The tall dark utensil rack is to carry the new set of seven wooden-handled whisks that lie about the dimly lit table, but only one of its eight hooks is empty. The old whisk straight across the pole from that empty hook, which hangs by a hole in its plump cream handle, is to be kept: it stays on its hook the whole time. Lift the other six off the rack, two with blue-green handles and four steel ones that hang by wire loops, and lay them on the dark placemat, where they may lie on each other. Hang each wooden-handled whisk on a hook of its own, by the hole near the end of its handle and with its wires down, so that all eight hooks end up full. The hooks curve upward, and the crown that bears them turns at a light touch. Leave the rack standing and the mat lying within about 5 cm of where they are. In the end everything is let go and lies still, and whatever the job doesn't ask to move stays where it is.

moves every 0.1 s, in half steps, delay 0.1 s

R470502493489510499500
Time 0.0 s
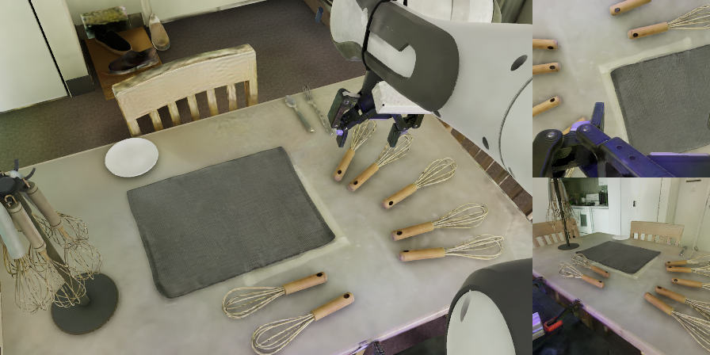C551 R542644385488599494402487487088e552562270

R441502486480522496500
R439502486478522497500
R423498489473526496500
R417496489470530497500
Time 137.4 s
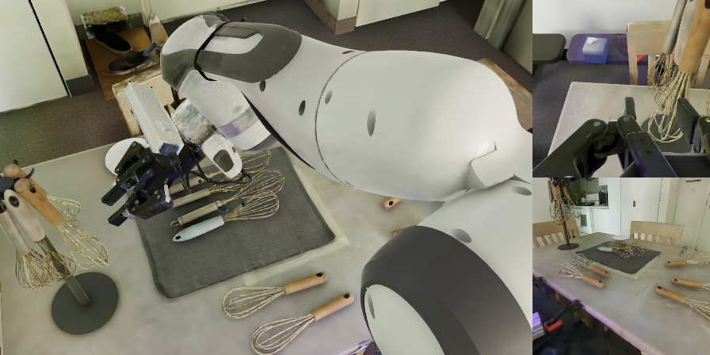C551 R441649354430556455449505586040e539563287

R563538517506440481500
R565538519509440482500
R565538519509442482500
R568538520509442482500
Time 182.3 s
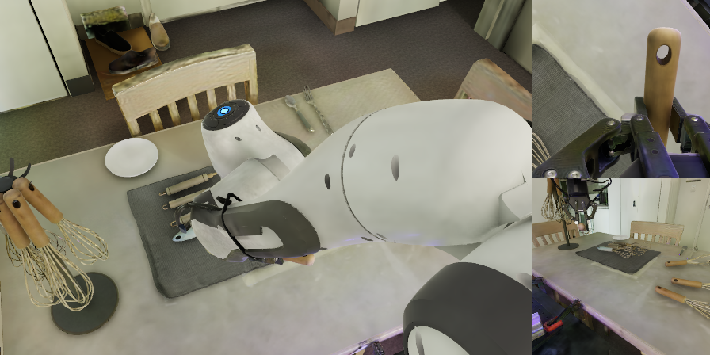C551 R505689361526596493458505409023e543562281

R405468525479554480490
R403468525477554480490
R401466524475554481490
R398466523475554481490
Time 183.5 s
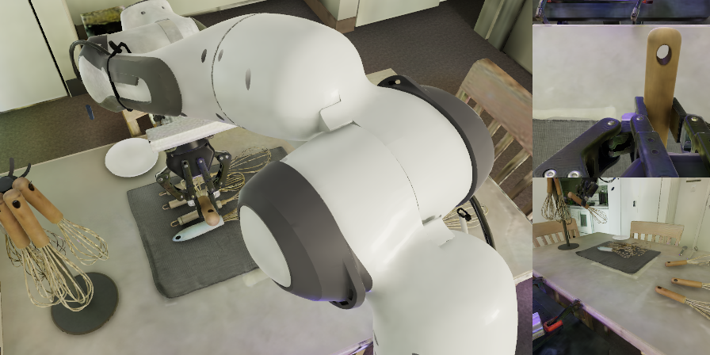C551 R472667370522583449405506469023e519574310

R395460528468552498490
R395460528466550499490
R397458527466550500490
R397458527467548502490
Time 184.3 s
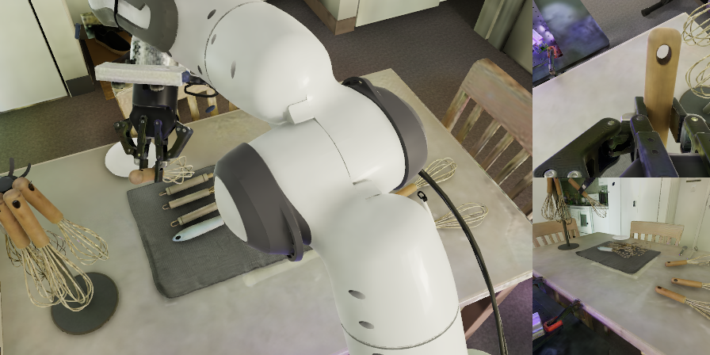C551 R446653377484567428404506526023e514588326

R401454513470546512490
R400454510471548514490
R396460503474548517490
R399466495476548516490
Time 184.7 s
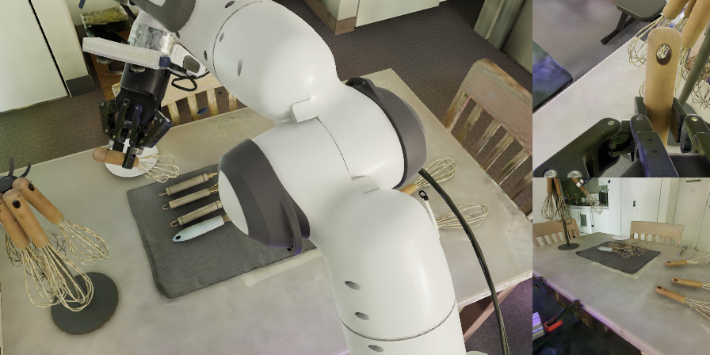C551 R435646379467560427411506546023e515588327

R422476488480536515490
R436482472483524514490
R445484466489516510490
R446488463490512509490
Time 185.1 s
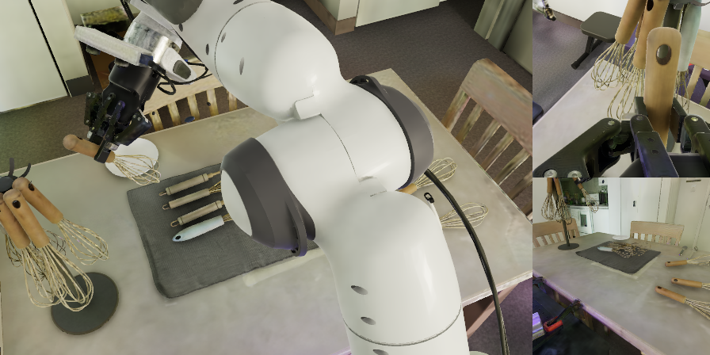C551 R427644379454554429419506558023e516586326

R448488464492508509490
R453490467492508509490
R460492473492506509490
R463492476493506511490
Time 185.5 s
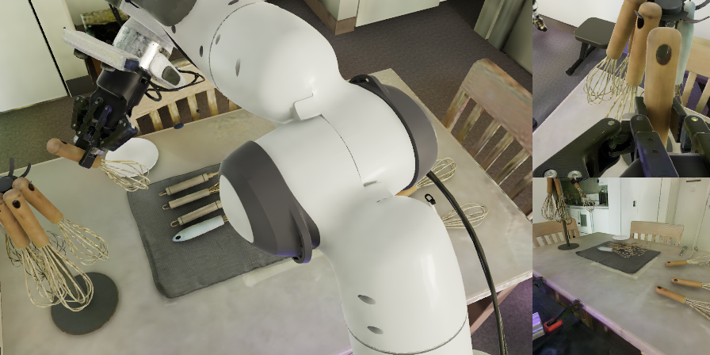C551 R422643375452553430420507560023e515584323

R463492478493506511490
R463492478493506511490
R466494480492506509490
R469494483492504509490
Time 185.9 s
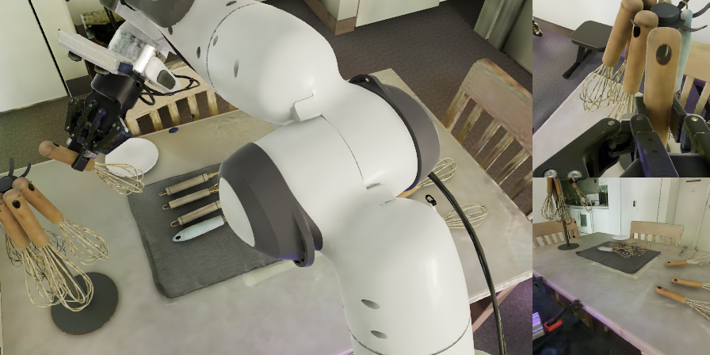C551 R420643374451553431421506561023e515583322

R474494485494504508490
R475494489494504508490
R477494488494504508490
R477494488494502508490
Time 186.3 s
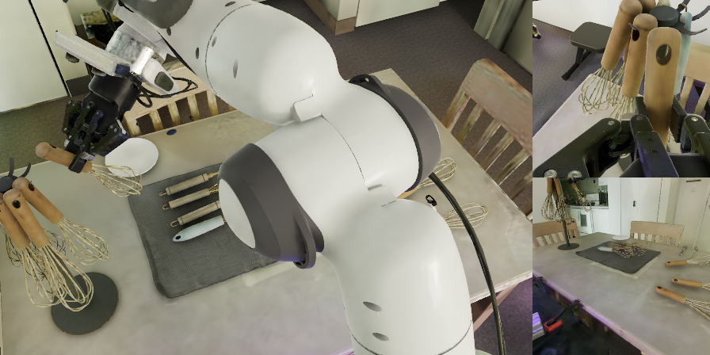C551 R419642373450552431422506562023e515583321

R482496491494502506490
R488500496
R494500500
hold
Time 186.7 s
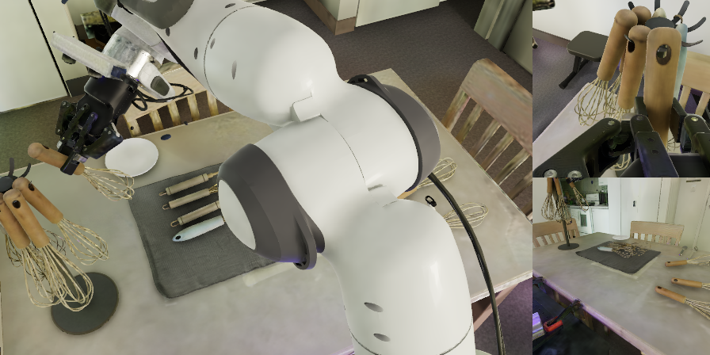C551 R417642372448549430422506562023e515583321

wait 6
R497502503503494501490
R492504502501490502490
R490506501503490501490
R491508499500492500490
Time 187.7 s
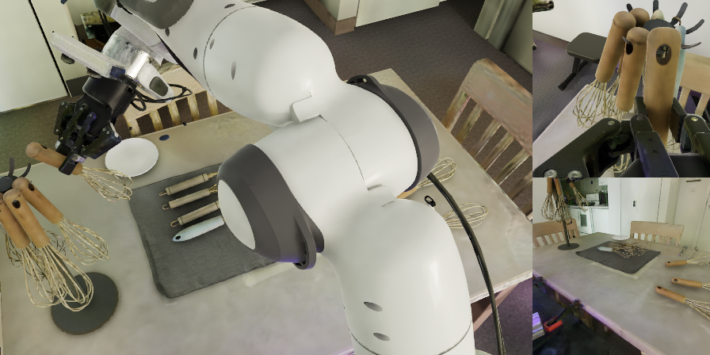C551 R416642372448548430422505562023e515583321

R495508497500492500490
R499508496502492499490
R498508494502494499490
R498508492502494499490
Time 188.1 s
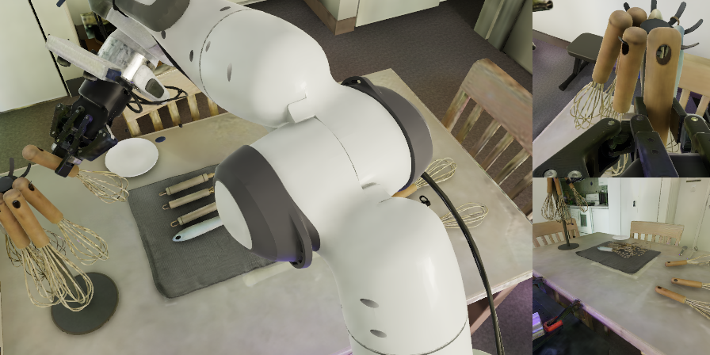C551 R415643371448548429421506561023e514584322

R494512489502494499490
R492516488502494499490
R489520487
R489522485
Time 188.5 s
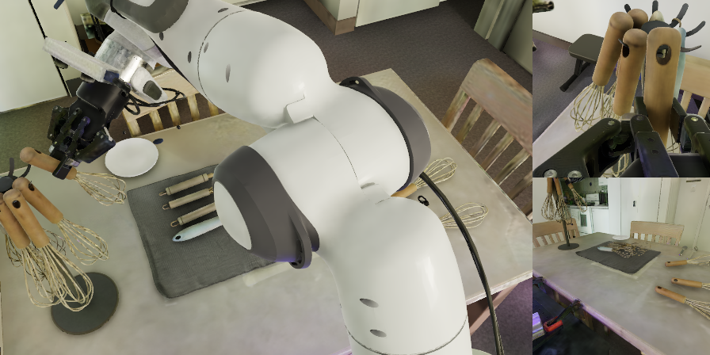C551 R414643370449548428421506561023e514584322

R487522485
R488522483
R491518486
R493518485499498504490
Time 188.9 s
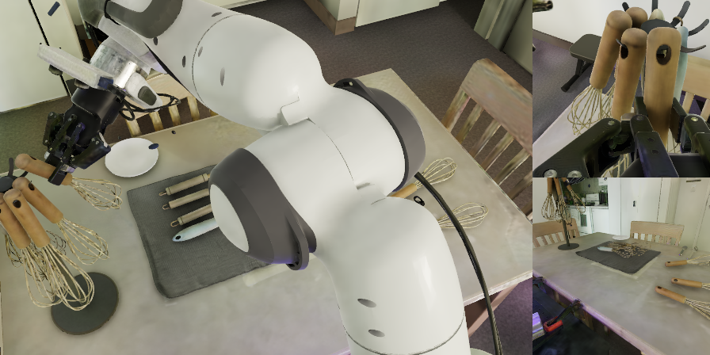C551 R412645368450548428420506560023e513585322

R493518485493498511490
R494514489495498510490
R495514491491498511490
R495508491488498514490
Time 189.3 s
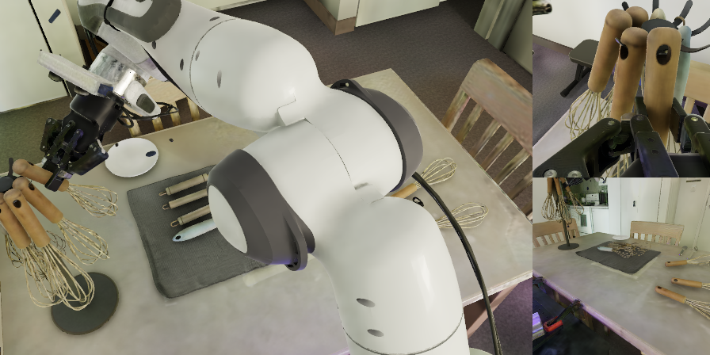C551 R411647367448544427420506560023e512585323

R498504492489498512490
R502504493492496509490
R506500492496496506490
R508498491497494505490
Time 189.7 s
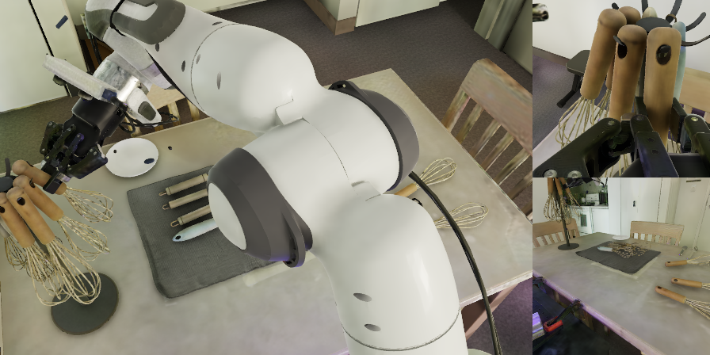C551 R409648367446539426421505561023e512587324

R508498491499494504490
R508498491499494504490
R508498493
R506498494
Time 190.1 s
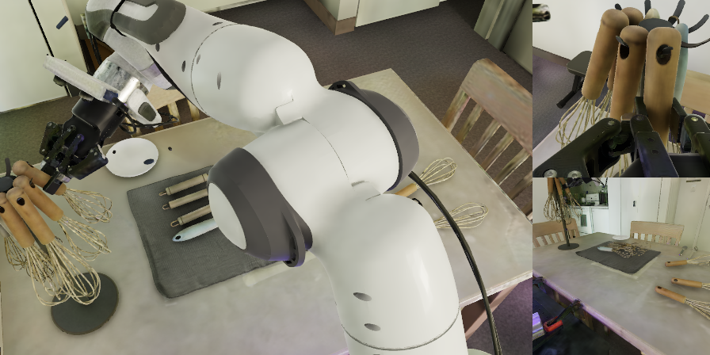C551 R410648366446538425420504560023e512587324

R505500496
hold
hold
hold
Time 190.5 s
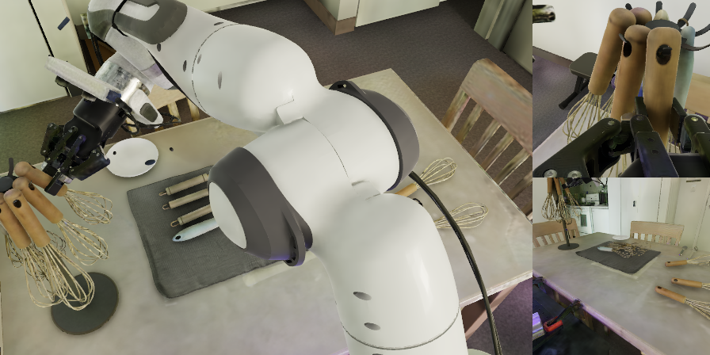C551 R410648366447538424419504559023e513586324

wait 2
R502500499500508500490
R506500500500514500490
R510500497500526500490
R513498494502536499490
R515498489505544496490
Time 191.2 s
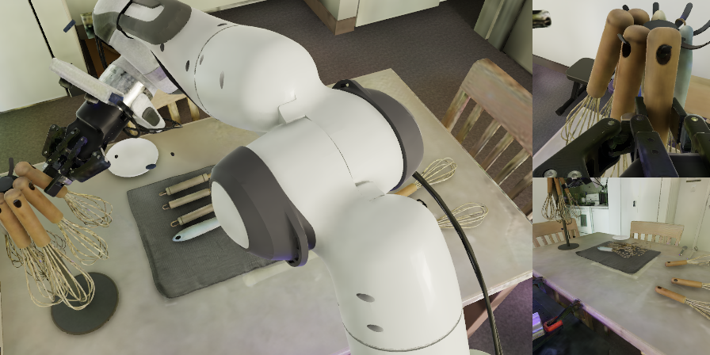C551 R410648366441535427423505564023e514584321

R520498485505548496490
R523498480507548496490
R525500475507548496490
R522500472505548496490
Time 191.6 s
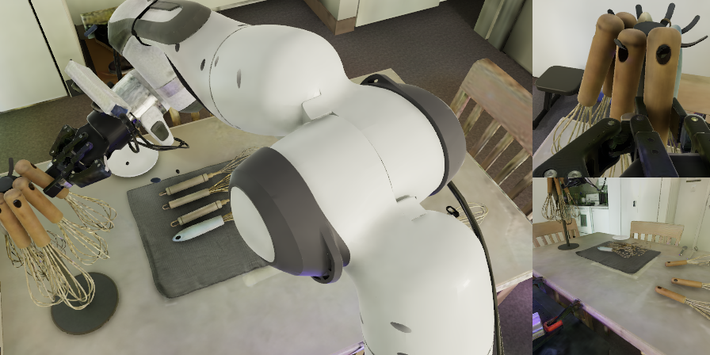C551 R411647365427535441438505579023e520575312

R522500470504548494490
R522500470504548494490
R522500470504548494490
R519500468505548496490
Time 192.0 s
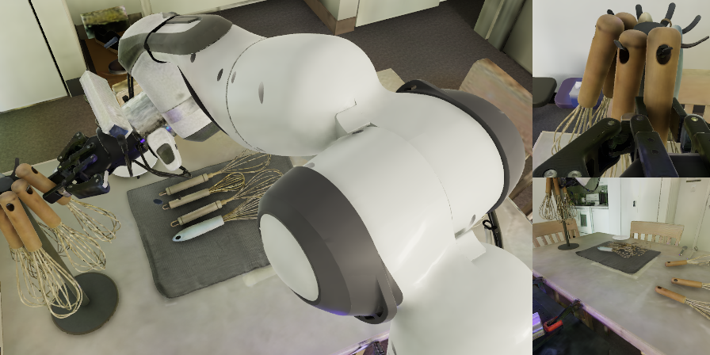C551 R412648363416536458457505590023e526568301

R519500468505548496490
R520500470505548496490
R520498470504546494490
R518498473504546494490
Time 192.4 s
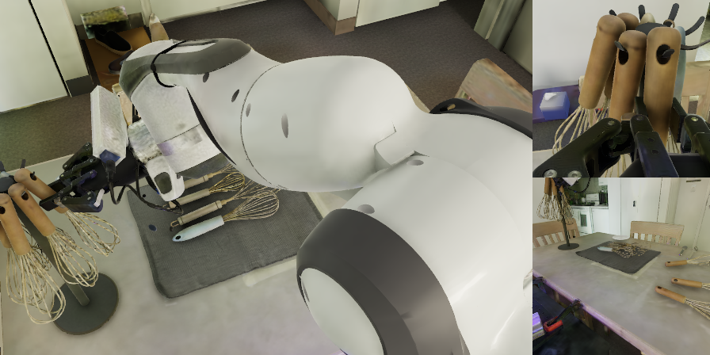C551 R412648360409536479479506598023e531564291

R517496474504544494490
R517496474504544494490
R515496474504544494490
R515496474504544494490
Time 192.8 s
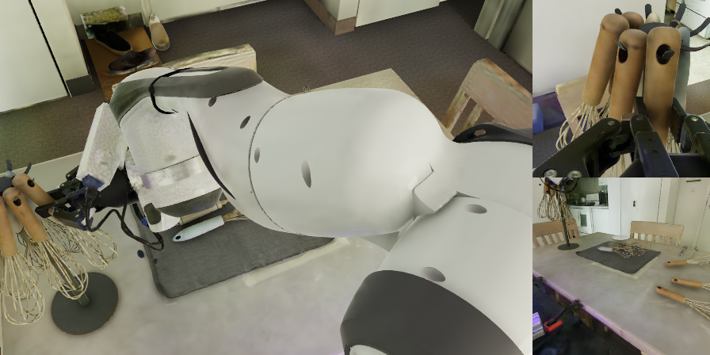C551 R412648357407536502504506600023e536562281

R513496477503544495490
R513496483503530497490
R511496484503530497490
R511496488503534495490
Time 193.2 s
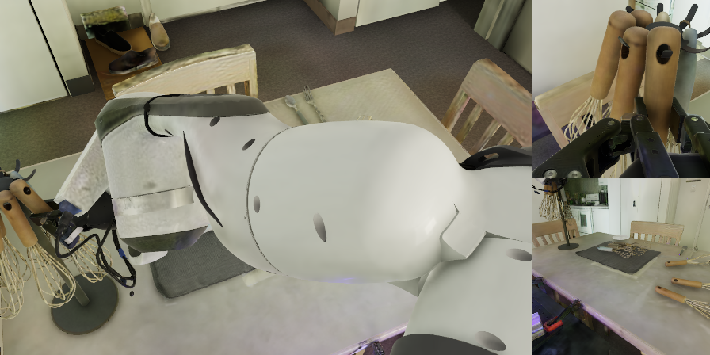C551 R412648354408536516519506598023e538562277

R510498491503528495490
R505496490503522495490
R501492496504520494490
R503492501504516494490
